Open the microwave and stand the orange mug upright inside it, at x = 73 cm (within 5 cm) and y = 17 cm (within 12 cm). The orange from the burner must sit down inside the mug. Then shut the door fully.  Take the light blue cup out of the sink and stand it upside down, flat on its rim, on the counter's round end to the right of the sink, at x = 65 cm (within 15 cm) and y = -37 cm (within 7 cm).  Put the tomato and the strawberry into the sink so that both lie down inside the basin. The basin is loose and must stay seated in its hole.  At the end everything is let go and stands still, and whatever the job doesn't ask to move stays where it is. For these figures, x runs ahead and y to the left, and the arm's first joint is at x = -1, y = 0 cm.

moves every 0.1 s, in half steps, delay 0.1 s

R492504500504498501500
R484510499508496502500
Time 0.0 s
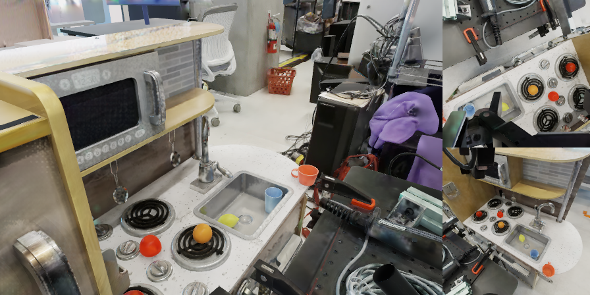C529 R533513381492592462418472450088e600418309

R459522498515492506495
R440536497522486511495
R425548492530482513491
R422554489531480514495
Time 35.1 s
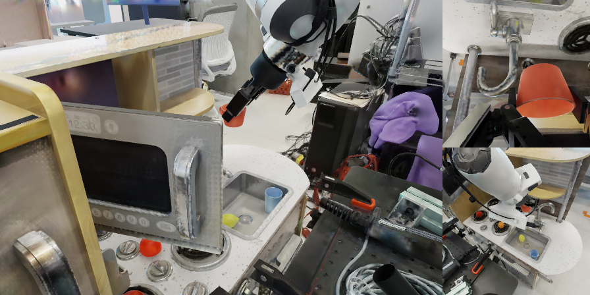C529 R501568415448581528454501411058e559436324

R438454415
R461462434
R463464435499498502490
R462464432
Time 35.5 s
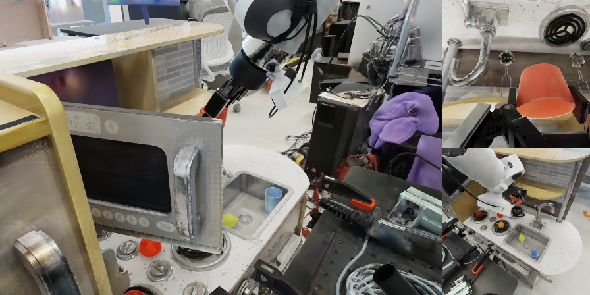C529 R492566406448581528454500411058e559435320

R454464424499496502490
R463464437
R459464434
R455462432
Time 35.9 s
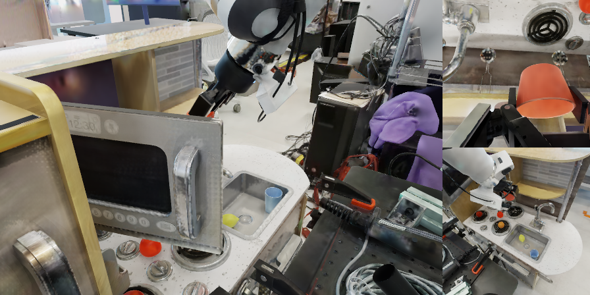C529 R485565397448581526455500410058e558435317

R447462426502498501490
R460464440
R456464439502496501490
R456464439
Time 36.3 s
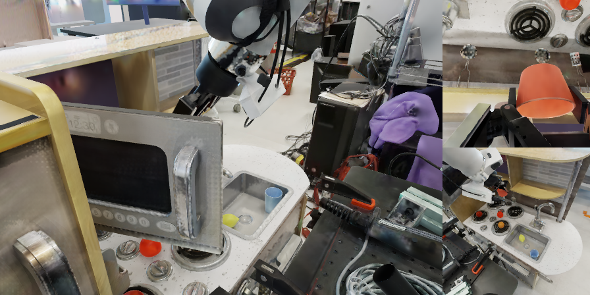C529 R477563387448581525457500410058e557434313

R454464438
R462466447
R466468452501498502490
R472470460
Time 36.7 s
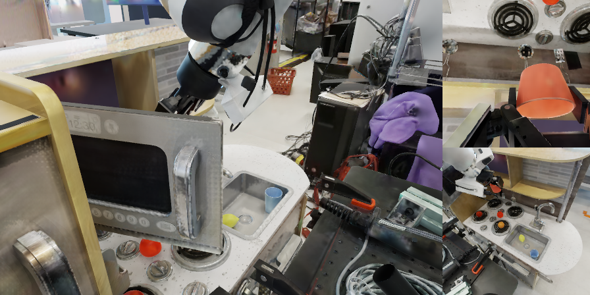C529 R471562379447581525458500409058e556434310

R476472468
R479474471
R483476474
R487478480502498501490
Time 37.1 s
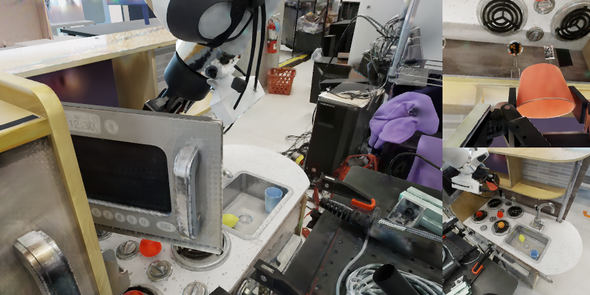C529 R467560375447581524458500409058e556434309

R489480482
R489480482
R489480482
R488480484
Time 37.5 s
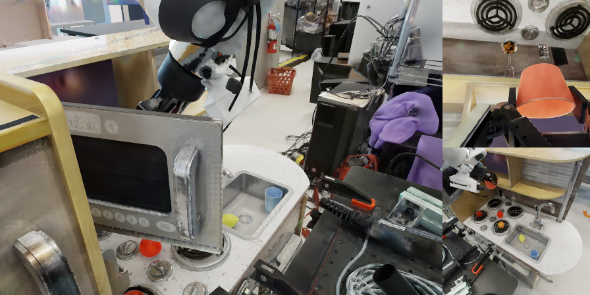C529 R465560372446581524459499409058e555435308

R493482488
R496482493
R499484496
R499484498
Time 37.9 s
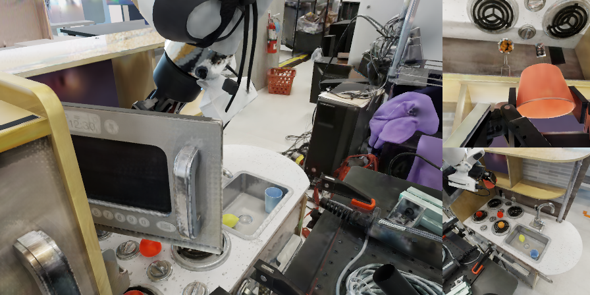C529 R464560371446581524459499409058e555435308

R499484498
R499484498
R499484496
R501486498
R502488499
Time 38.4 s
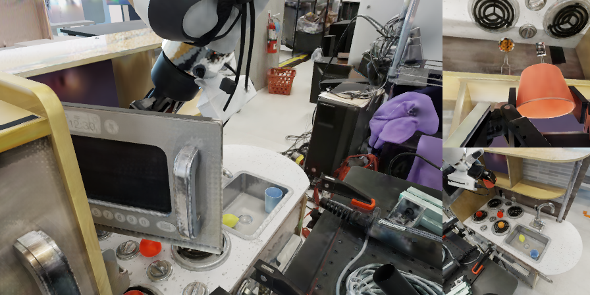C529 R463559371447581525459500409058e555435308

R504490501
R506494502
R506496500
R507500498
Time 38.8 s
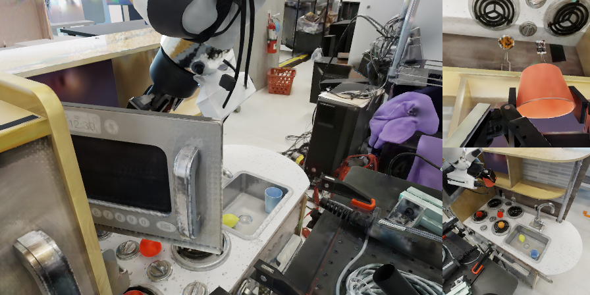C529 R463557371446581525458501409058e556434308

R506502493
R506504493
R504502495
R503502497
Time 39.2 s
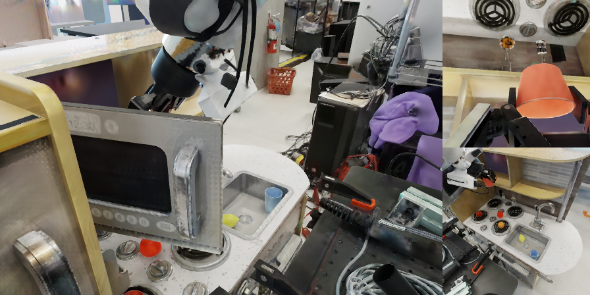C529 R464557371447581525458500409058e556434308

hold
hold
hold
hold
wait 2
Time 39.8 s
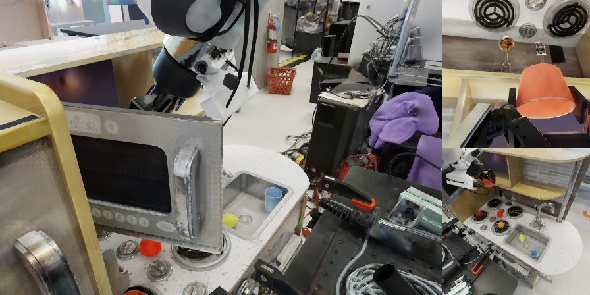C529 R464558370447581524459500409058e556434308

hold
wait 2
R490500505
R483502509501500502490
R459506519504500507490
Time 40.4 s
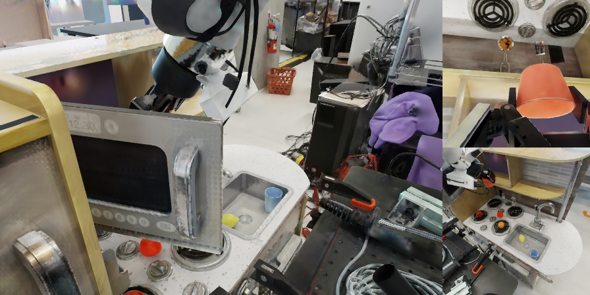C529 R464558370446581524460500409058e556434308

R439508530505502510490
R419512540509502513490
R407520545509502513490
R425524534508502507490
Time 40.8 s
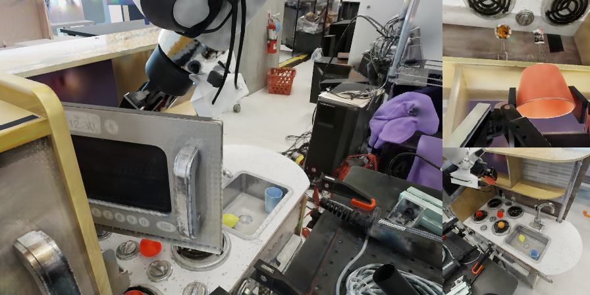C529 R458556373441577524460498408058e554436308

R428528533509504505490
R431526527509504505490
R434522526509504505490
R441524524507502504490
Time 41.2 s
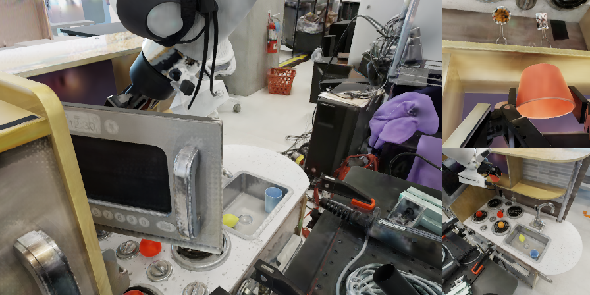C529 R450558377438574526460498408058e548440308

R448526522506502502490
R453526519
R462524516
R469526514e465538492
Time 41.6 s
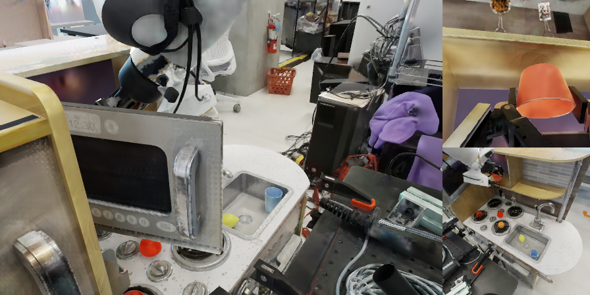C529 R445559379436572527461499408058e545444308

R476530512e467538490
R478532510
R479528506
R479526502
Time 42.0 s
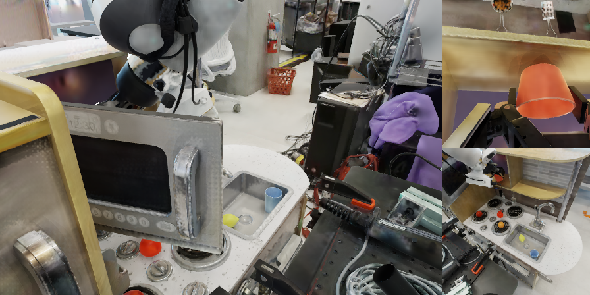C529 R443561381436572527461500408058e543446308

R479526500
R481522501
R481520501
R483516501502506501514
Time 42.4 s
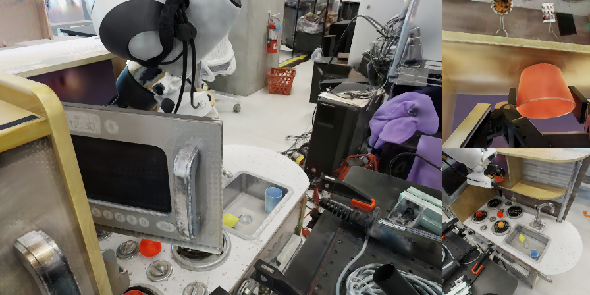C529 R443563381436572527461500408058e542448307

R483514501500506500514
R484514499502504501514
R484514499502504501509
R485514500
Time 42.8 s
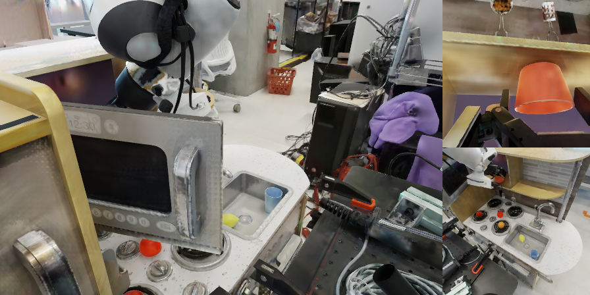C529 R442563381436572527460500408072e541448307

R490512499
R495508503
R501502504
R503496505
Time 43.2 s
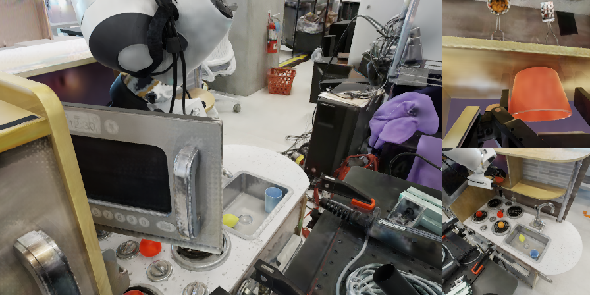C529 R440565380436572528460501408072e539451305

R503494503
R504496499
R505498497
R505498497
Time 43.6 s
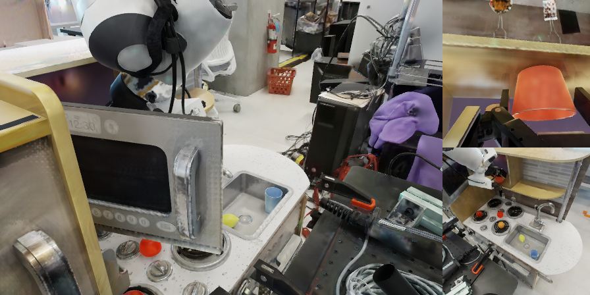C529 R440565381436571529459500409072e539451305

R503498497
R503498497
R503498497
R501498496
R501498496
R501498496
R501498496
R501498496
R501498496
R503498497
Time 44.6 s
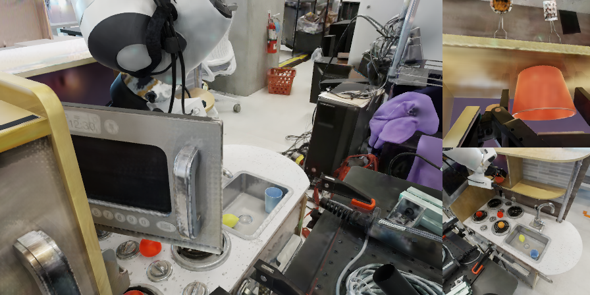C529 R440565381436572529459501409072e539451305

hold
hold
R504502499
R504502499
hold
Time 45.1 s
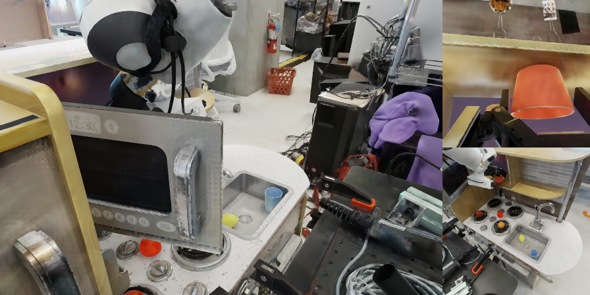C529 R440565381437572529459501409072e539451305

hold
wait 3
R507496498
R514492494
R539484482499498498500
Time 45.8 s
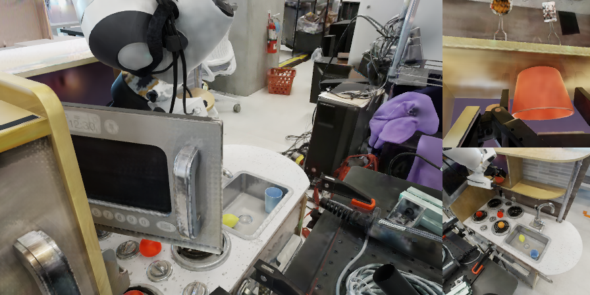C529 R441565381437572529459500409072e540450305

R559476472
R578478463500494494500
R590480456498492491500
R585484459498490491500
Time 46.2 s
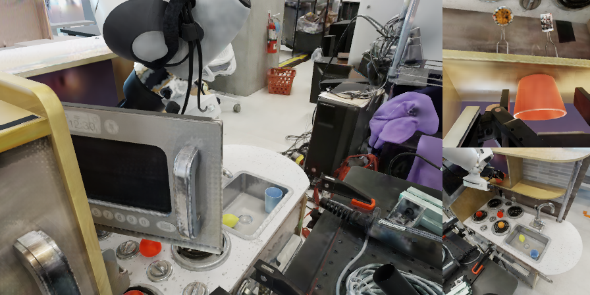C529 R450563377439574527460500409072e544444305

R588500464497488489500
R587516468496486484500
R587528468494484484500
R584540471494486484500
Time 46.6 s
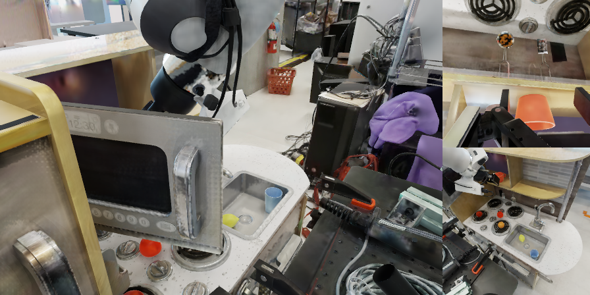C529 R462564372443578524464502407072e550438304

R580548478493488483500
R576552483492488485500
R553538491493490489500
R552538493493492489500
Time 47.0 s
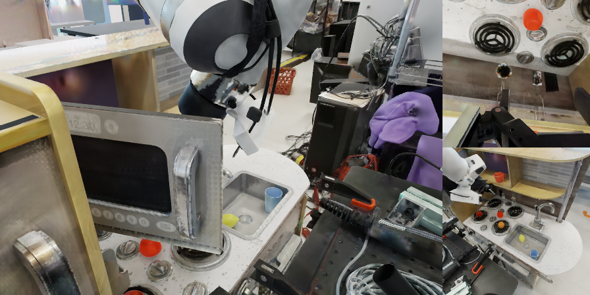C529 R474572368449584518471503404072e553436305

R555540491493490489500
R564548490491490487500
R550538494492494491500e498504501
R546546499493494489500e487512502
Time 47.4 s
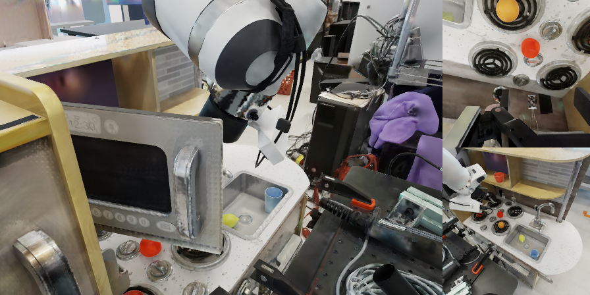C529 R485580365455589512477502403072e553436307

R544556507495494490500
R541562510495496488500
R525578528497500491500
R508588544498502493500
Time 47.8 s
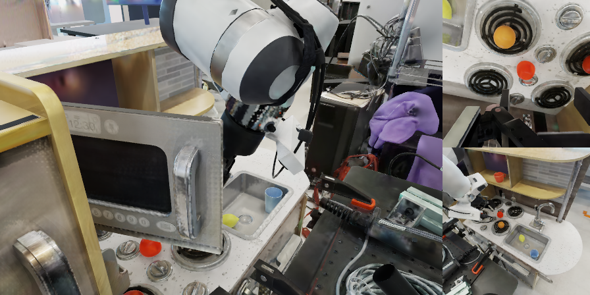C529 R491586363459591509480500402072e551438307

R494590555
R481584565502506499500
R472576567506508502500
R466566565508506502500
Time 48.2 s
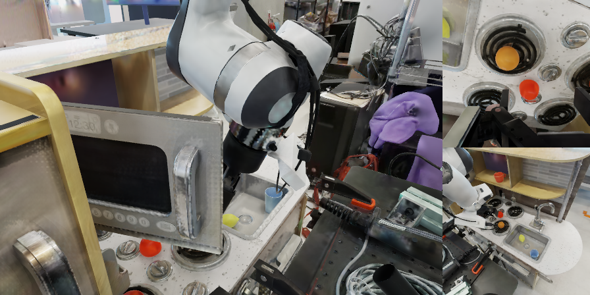C529 R493596365462592506479498402072e545444309

R468556559507506504500
R469546555505504504500
R472538552505504504500
R475532549505504504500
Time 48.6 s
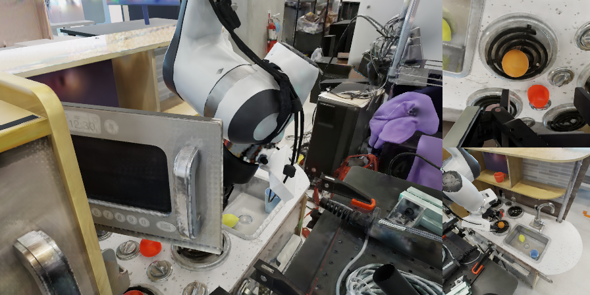C529 R491604369461592508477498403072e539451310

R477530548505504504500
R479530544506504502500
R481530542506504502500
R482528540506504502500
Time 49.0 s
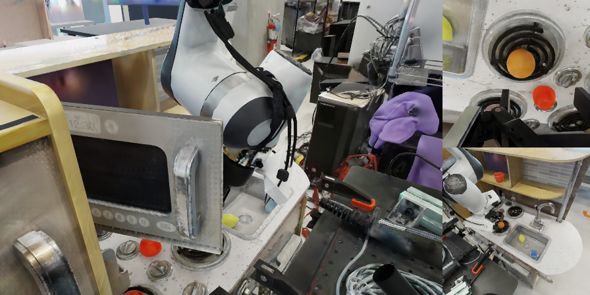C529 R489606371461592508475499403072e538454311

R484524539
R485518535
R485514535
R488512534
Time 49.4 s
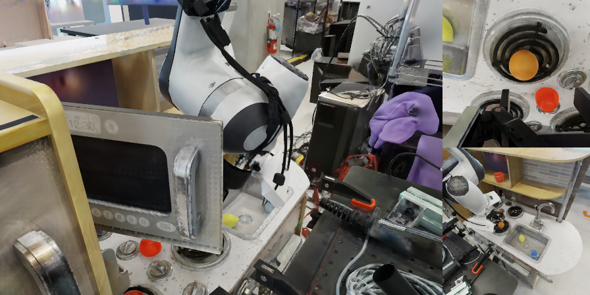C529 R489607372461592509475499403072e536456311

R488512532
R491512529
R494510519
R495506509
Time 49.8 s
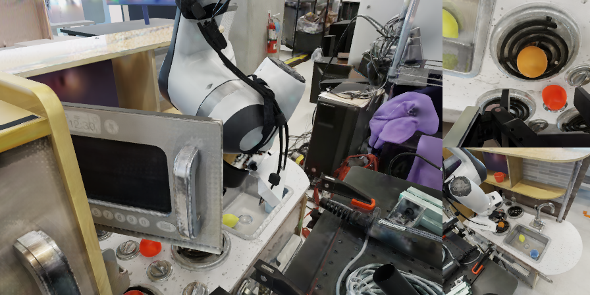C529 R488609376461591511473500404072e535458312

hold
hold
R499496496
R501496496
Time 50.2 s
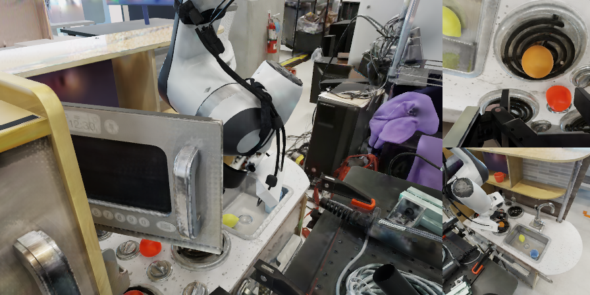C529 R487609376461591511474501403072e535459312

R502496494
R502496494
R502496494
R502496494
R502496494
R502496494
R502496494
R502496494
R501496496
R503496497
R503496497
R503498497
hold
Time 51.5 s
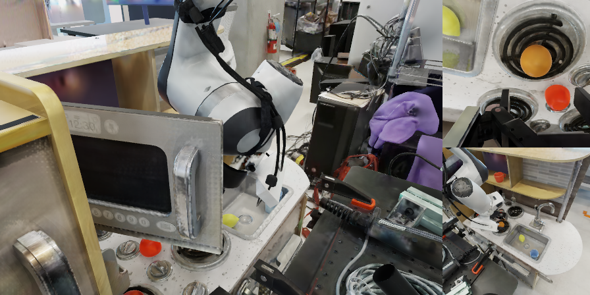C529 R487609376461591511474501403072e535459312

hold
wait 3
R499514504
R497526503
R496554507
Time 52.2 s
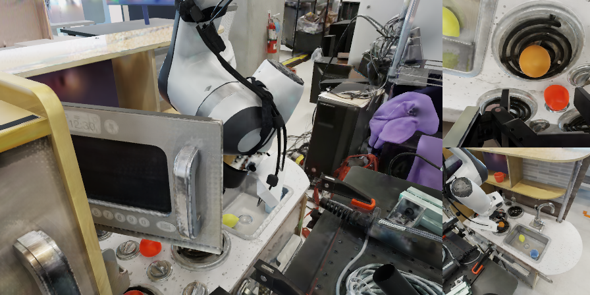C529 R487609375460591511474500403072e535459312

R497580511
R496590513
R492592519
R490576520
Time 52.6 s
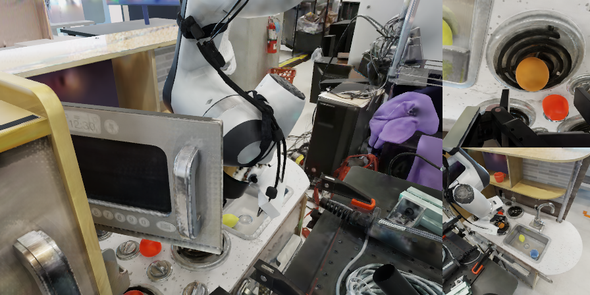C529 R488615374460591510474499403072e533463312

R490560520
R488542519
R489530517
R489522517502500501460
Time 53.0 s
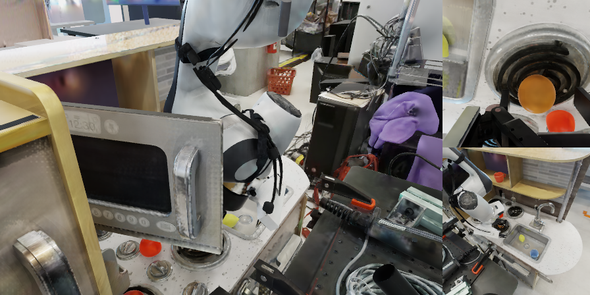C529 R488622375461591510474500403072e530469312

R491520516502500501460
R494518515502500501460
R494520515502500501460
R496518513502500501460
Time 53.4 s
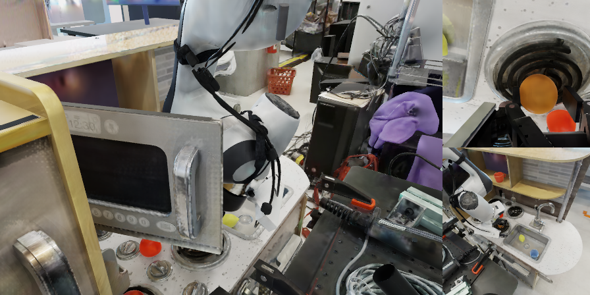C529 R487622375460591510474500403046e530470312

R497514511500500500460
R498514508500500500461
R496512505500500500462
R497512503500500500462
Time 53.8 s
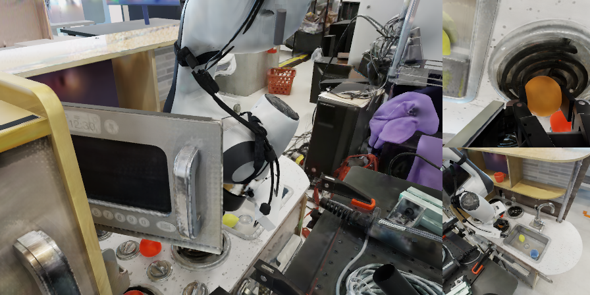C529 R487623376460591511474500403038e530470313

R497512503
R497512503
R497512503
R497512503
R499500502
R502488499
R500454492500496506490
R498418485503494511490
R496374472504488522490
R501340456503484530490
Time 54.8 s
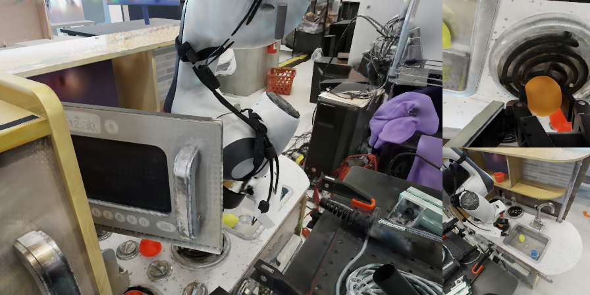C529 R485618377456589512477501403038e531466312

R507364454501488523490
R510356447501488525490
R507352442502488530490
R495340448503490532490
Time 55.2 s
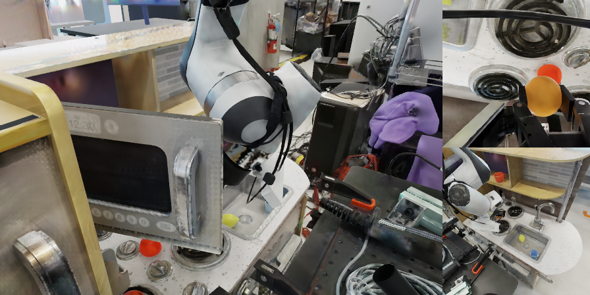C529 R483602375445583511483502402038e538454310

R488330457502494534490
R474324469502500534490
R465326479502504534490e607400478
R460330486503508532490e601414478
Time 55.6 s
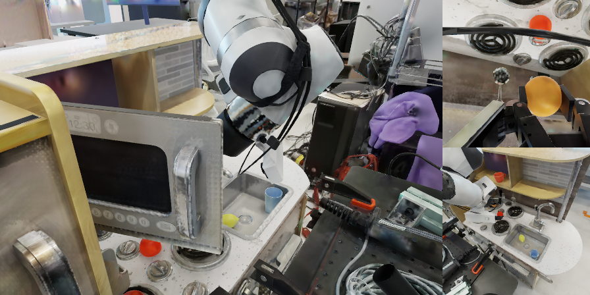C529 R477581373433573513484503401038e548441308

R458338487501508532490
R449362489502508530490
R445384496502510528490
R435422501501510523490
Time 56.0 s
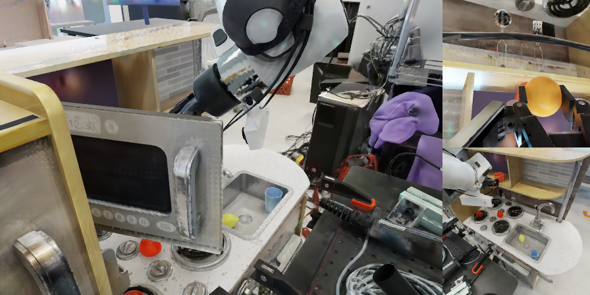C529 R467558375422560518479502402038e558432306

R425454507501508519490
R434478505500504513490
R435498508502502509490
R438510506
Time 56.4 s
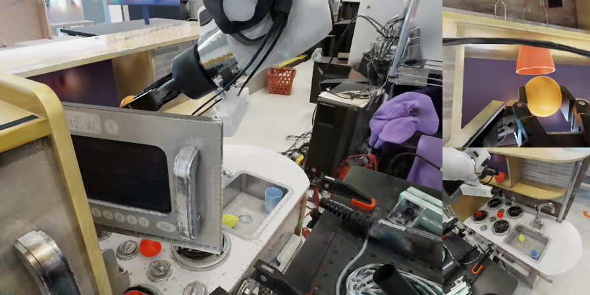C529 R457549377417551522475501403038e558432305

R442512506501502504490e450538479
R454512501e458530479
R461510499
R467508498
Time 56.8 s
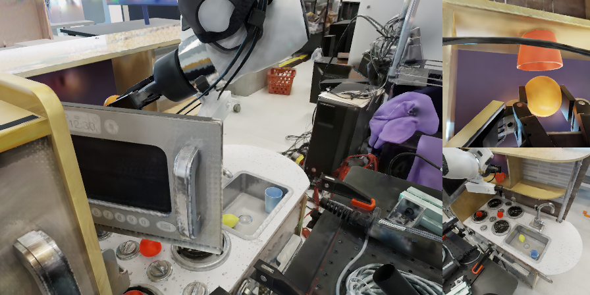C529 R449550379415548523474502403038e553436304

R470504502
R475502501
R477502499
R484502497
